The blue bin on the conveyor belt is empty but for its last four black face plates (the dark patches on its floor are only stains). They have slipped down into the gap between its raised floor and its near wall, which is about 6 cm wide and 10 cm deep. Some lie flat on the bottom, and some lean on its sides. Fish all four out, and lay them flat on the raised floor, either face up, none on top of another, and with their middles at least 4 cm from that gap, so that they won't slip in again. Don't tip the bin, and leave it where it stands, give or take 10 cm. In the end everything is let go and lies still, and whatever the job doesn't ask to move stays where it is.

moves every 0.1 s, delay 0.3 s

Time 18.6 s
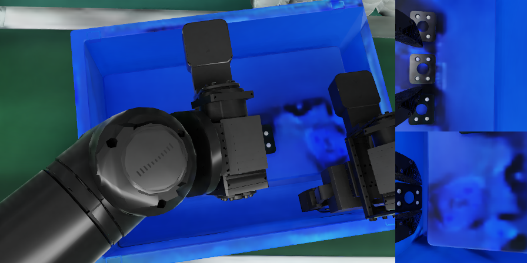C576 R555665260502600495599499515044e580567205 L507653278497598520599500514068e452565210

R493482516516499504490 L511463461510502500500
R493493521516499504490 L510469457509502500500
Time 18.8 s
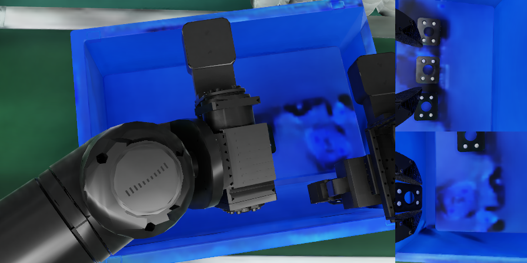C576 R555653263501600504599498515044e590566201 L507646276495597524599501516068e445564211

R494495524516500504490 L510471456509502500500e482492499
R493497527516500503490 L508479463506501500500e490487502
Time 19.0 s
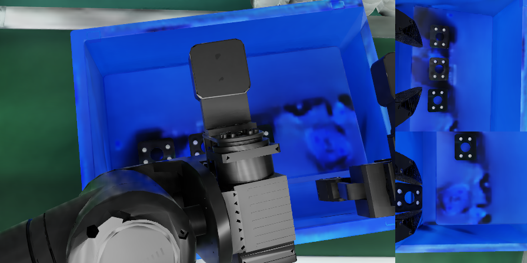C576 R554646266499599516599499515044e599566197 L508638269494595532599501516068e437564210

R493500529516500503490 L504485474505502501500
R492505530516500504490 L500492488503501501500
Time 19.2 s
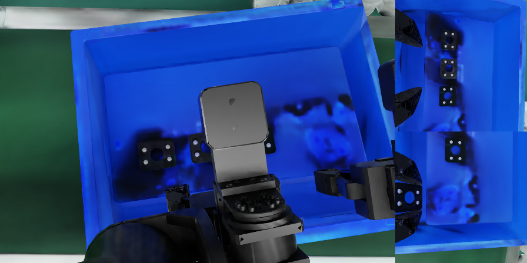C576 R553646269497597524599499515044e601568194 L509633263493593537599501516068e434565210

R494508531516500503490 L500497495e499483504
R495511525512499502505 Le500479504
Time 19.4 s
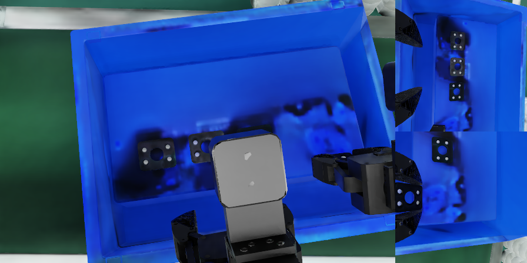C576 R552646277495592539599499515044e604570191 L511628254494591542599500515068e432562210

R494513520510499502500 L499498500
R496512513507500502500e495514495
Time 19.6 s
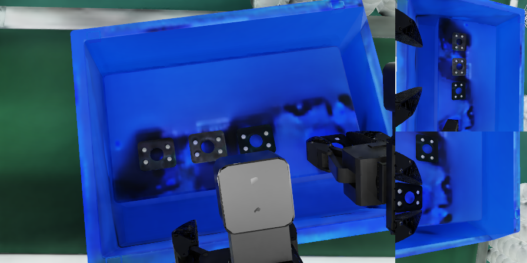C576 R551647284493586550599500514044e604572189 L511627252494590543599500515068e431560211

R498511505503500501500e495512496 Le501483502
R499503504 Le501482503
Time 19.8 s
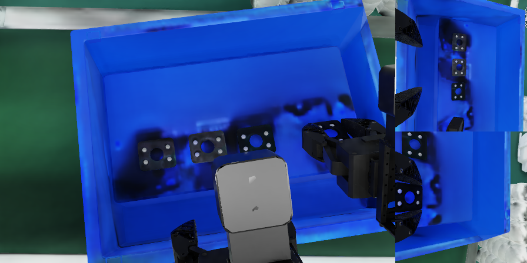C576 R550649289492582557599500515044e604575188 L511627252493590543599500515068e432557211

R499500503 L499498502
hold
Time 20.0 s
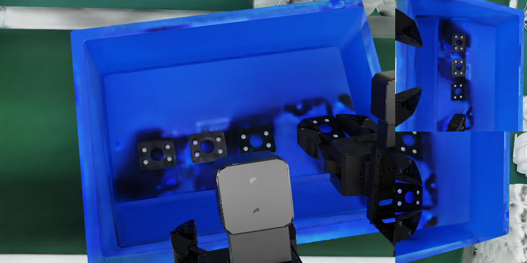C576 R550652290491579560599499516044e604577187 L511627252493590543599500515068e432556211

hold
hold
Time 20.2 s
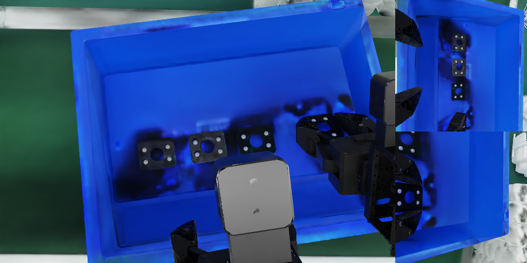C576 R550652291491579561599500515044e603578187 L511626252494590543599500514068e432553212

hold
hold
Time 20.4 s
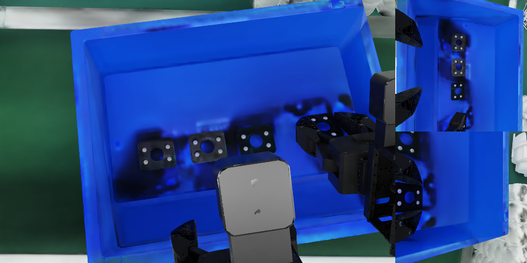C576 R549652291491579561599500515044e603578187 L511627252493590544599500514068e432553212

hold
hold
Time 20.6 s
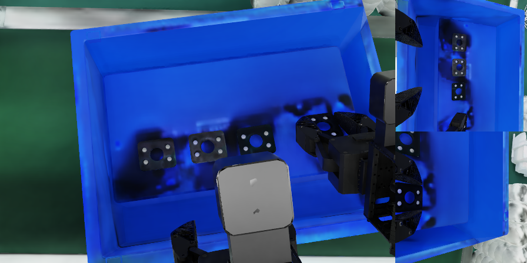C576 R549652291491579561599500515044e603578187 L511627252493590543599500514068e432552212

hold
R500499500500500500515
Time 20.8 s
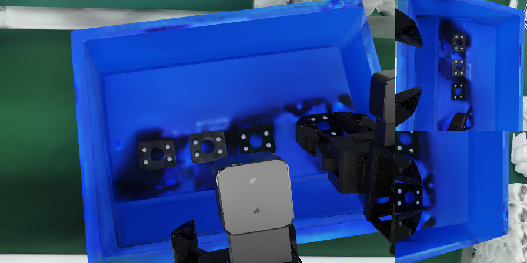C576 R549652292491579561599500515044e603578187 L511627252493590543599500515068e432552212

R500499500500500500515
R501492495500500500521
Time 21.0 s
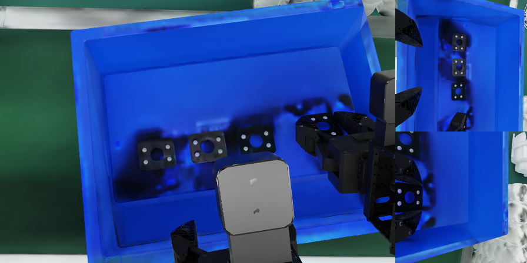C576 R549652292491579561599500515044e603578187 L511627252493590543599500514068e432552212

R502485490500500500514
R504471480497500500508
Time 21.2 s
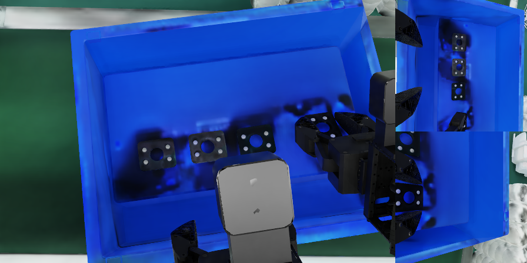C576 R549653291491579561599500515050e603578187 L511627252493590543599500514068e432552212

R505461471494500499500
R506455469494500499500
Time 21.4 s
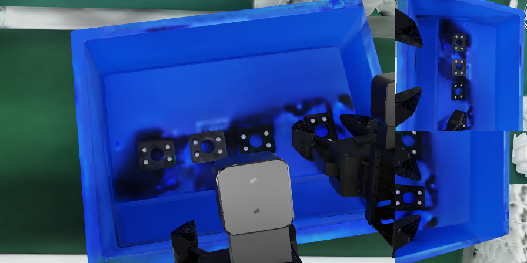C576 R550651290491579561599500515062e604578186 L511627252493590543599500514068e432552212

R506457465494500499500
R507463461494500498500e515490488
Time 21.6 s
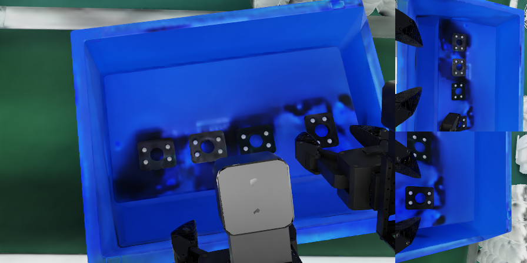C576 R551646283491582557599500515067e607576185 L511627252493590543599500514068e432552212

R507465459494500499500e515491487
R504476467495500500500
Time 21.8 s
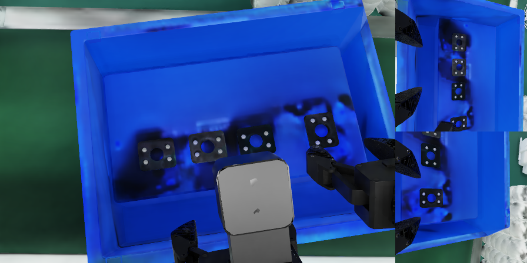C576 R552638276492585552599500515067e611572183 L511627252493590543599500514068e432552212

R505484477497500499500
R502491489
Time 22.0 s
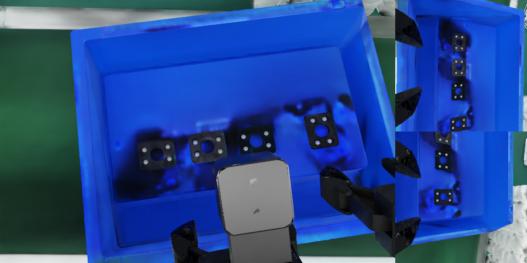C576 R553631267493588547599500514067e614570181 L511627252493590543599500514068e432552212

R501495499
R501497501
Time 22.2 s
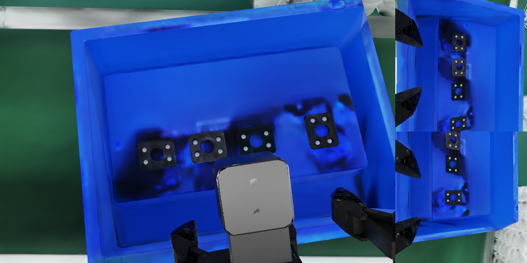C576 R554627261493590544599500514067e616568178 L511627252493590543599500514068e432552212

R501497501
R500497501
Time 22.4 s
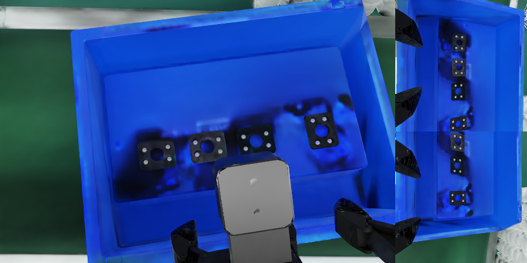C576 R554626259493590543599500515067e617568178 L511627252493590543599500514068e432552212

R500498501
hold
hold
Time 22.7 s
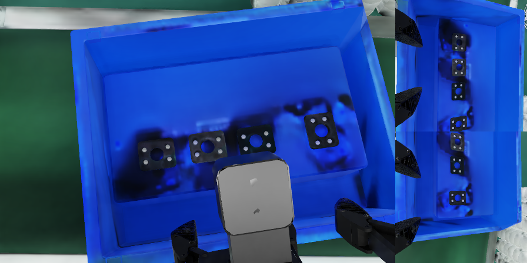C576 R554626259494590543599500515067e617568178 L511627252493590543599500514068e432552212

hold
hold
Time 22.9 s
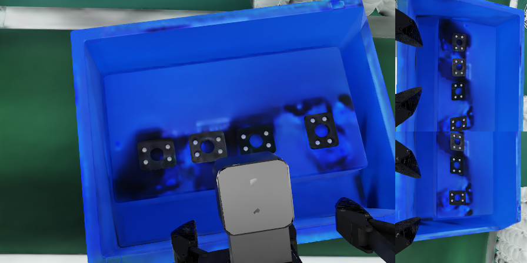C576 R554626259494590543599500515067e617568178 L511627252493590543599500514068e432552212

hold
hold
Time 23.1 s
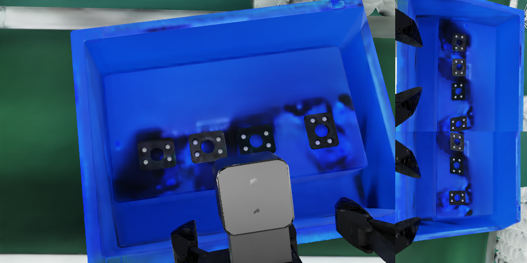C576 R554625259494590544599500515067e617568178 L511627252493590543599500514068e432552212

hold
hold
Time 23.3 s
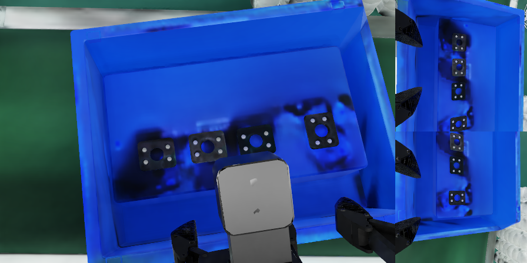C576 R554625259494590544599500515067e617568178 L511627252493590543599500514068e432552212

hold
hold
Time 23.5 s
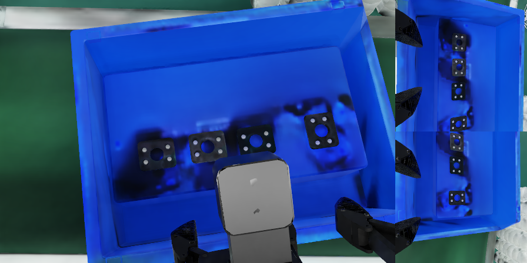C576 R554625259494590544599500515067e617568178 L511627252493590543599500514068e432552212

hold
hold
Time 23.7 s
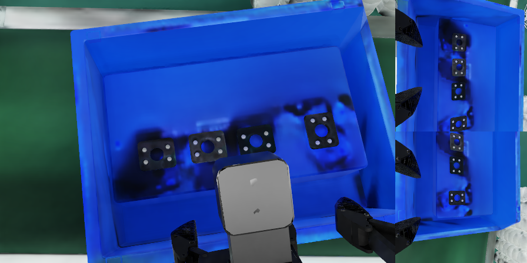C576 R554625259494590544599500515067e617568178 L511627252493590543599500514068e432552212

hold
hold
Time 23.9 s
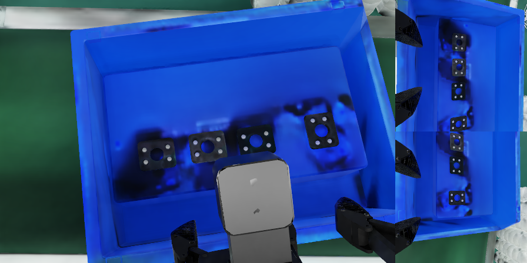C576 R554625259494590544599500515067e617568178 L511627252493590543599500514068e432552212

done
